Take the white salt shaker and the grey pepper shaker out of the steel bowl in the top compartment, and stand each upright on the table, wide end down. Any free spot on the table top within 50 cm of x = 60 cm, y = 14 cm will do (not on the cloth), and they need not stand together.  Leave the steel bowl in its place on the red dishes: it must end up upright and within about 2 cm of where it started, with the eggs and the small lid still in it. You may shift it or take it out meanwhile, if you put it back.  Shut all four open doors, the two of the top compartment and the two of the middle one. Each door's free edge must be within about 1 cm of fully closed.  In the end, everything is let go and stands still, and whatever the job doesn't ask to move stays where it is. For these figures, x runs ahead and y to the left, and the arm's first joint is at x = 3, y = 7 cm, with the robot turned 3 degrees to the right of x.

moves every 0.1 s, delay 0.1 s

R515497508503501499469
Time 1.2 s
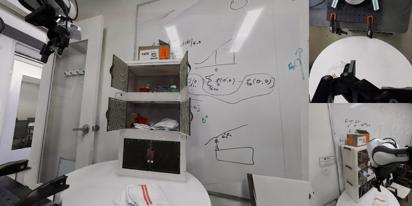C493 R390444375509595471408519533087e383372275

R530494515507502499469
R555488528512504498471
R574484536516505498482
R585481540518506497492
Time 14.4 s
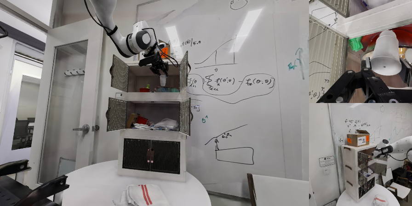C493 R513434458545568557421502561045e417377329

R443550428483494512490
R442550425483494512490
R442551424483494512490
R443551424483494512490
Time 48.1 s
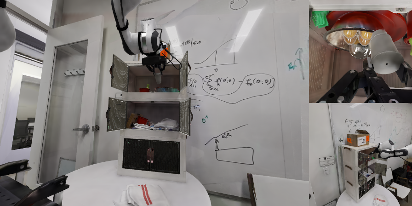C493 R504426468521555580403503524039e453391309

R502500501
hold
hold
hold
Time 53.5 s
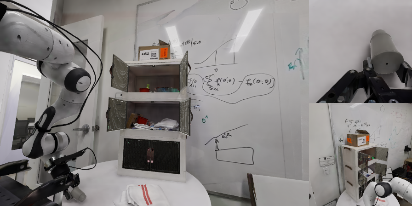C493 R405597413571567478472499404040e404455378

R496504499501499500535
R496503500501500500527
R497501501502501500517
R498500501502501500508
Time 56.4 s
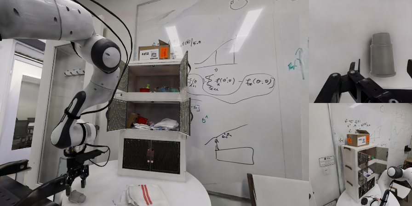C493 R406592413517598494470500404074e442437363

R509491497509497530500
R507494497509498531500
R504497499508499529500
R501499501508499526500
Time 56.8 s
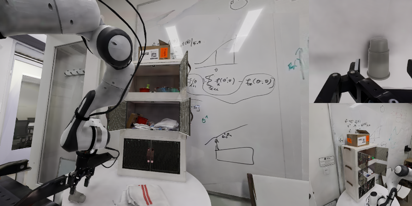C493 R410589411487599503472500404074e457438350

R498500503507499521500
R496500504506499517500
R495501505504499511500
R495501505502499507500
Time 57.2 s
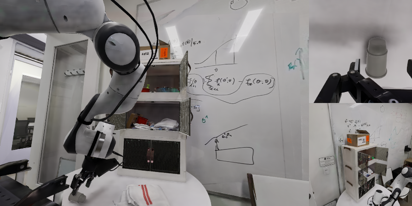C493 R412589410465593510472499404074e469447335

R496501504501498503500
R498501504
R501502504
R502502502
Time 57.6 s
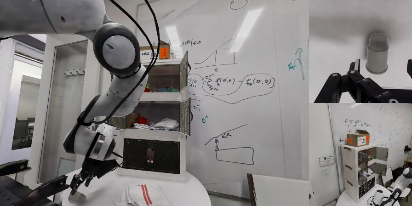C493 R410588410461592511472500404074e470449333

R502503502
R502503501
R502503501
R502503500
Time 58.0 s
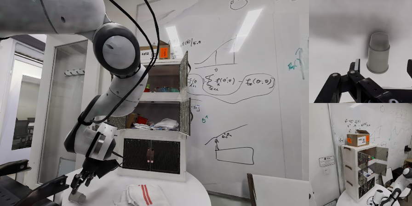C493 R411588411460591511473500404074e470449333

R501503499
R501503498
R501502498
R501502498
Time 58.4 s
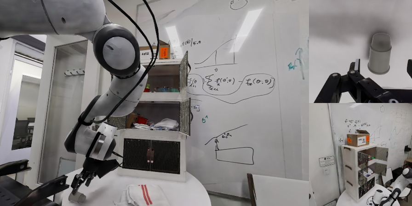C493 R411589411461591511473500404074e470450333

hold
hold
hold
hold
R498507501500499500488
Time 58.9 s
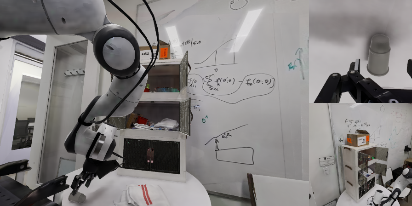C493 R411589411461591510473500404074e470450334

R495515502500497500488
R493523503500496501490
R491527505500495501500
R492525505501496501500
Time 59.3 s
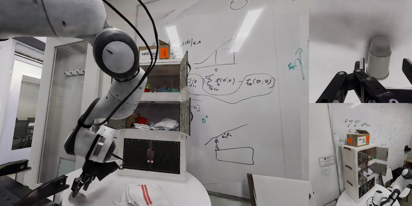C493 R410593411461592509476499403062e469452335

R493520505501497501500
R496513504e494509509
R499506503e496503507
R501502503
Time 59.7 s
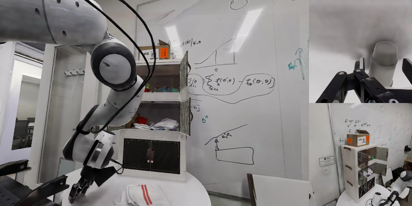C493 R408598411460591507479499402062e467458337

R501499504
R501498503
R501498502
R501498502
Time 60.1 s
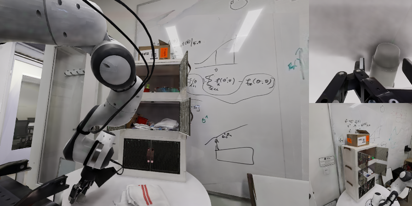C493 R408599412460591507480498402062e467458338

R501498501
hold
hold
hold
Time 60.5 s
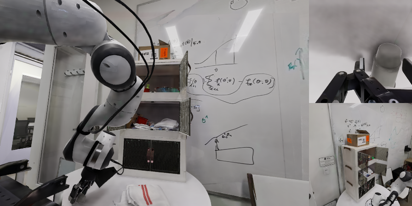C493 R408599412460591508479500402062e467458338

hold
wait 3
R500498499
R500498499500500499460
R500499499500500499460
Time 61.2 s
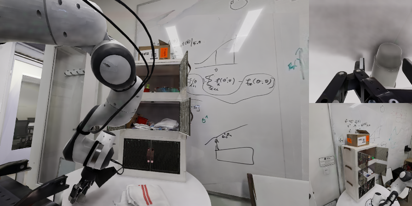C493 R408599412460591509479500402061e467458338

R500499499499500500460
R500500499499500500460
R500500500499501500462
R500500500499500500465
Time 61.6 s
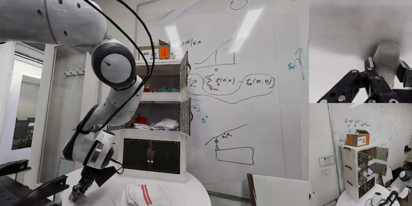C493 R408598412460591508480500402036e466457338

R500500500499500500465
R500500500499500500465
R500501500
hold
R500501500
R500500500
R500491500498500494490
R501481500497500488490
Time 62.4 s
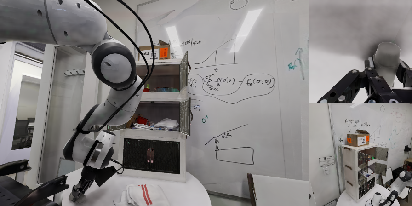C493 R408598412460591508479499402035e466456340

R502475500496500478490
R505472498495498470490
R507475498495498464490
R509479500495497462490
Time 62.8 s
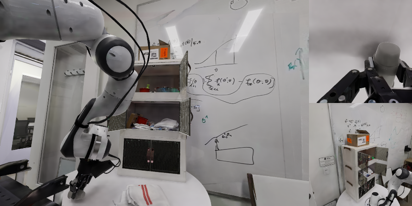C493 R407595412476597503478498402035e458446349

R510483500495497462490
R511487499495498463490
R511491498496498464490
R512494497496498465490e435488529
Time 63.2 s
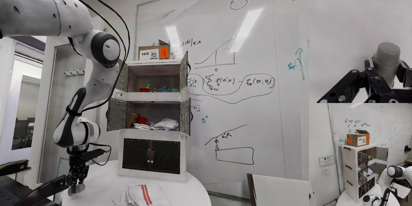C493 R407590412514599495480498402035e438431364

R511497499496498466490
R510498501496498466490
R507499503495498466490
R505501503495498467490
